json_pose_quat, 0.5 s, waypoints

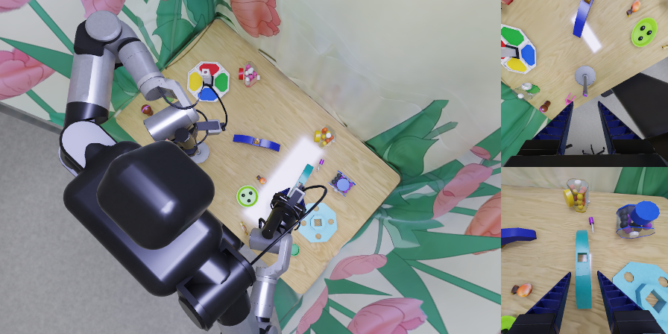R 313 -241 39, 70 13 -70, 18 -98 0, 53. L 179 133 203, 1 0 -100, -56 -83 0, 50. Camera 157 -153 1235, 9 8 -99, 68 -73 0
{"right": {"position": [0.313, -0.241, 0.039], "rotation": [0.033, -0.919, -0.085, -0.383], "gripper": 0.053}, "left": {"position": [0.179, 0.133, 0.203], "rotation": [0.000, 0.956, -0.294, 0.004], "gripper": 0.050}}

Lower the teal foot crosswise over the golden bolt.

{"right": {"position": [0.320, -0.238, 0.030], "rotation": [0.035, -0.920, -0.085, -0.382], "gripper": 0.054}, "left": {"gripper": 0.052}}
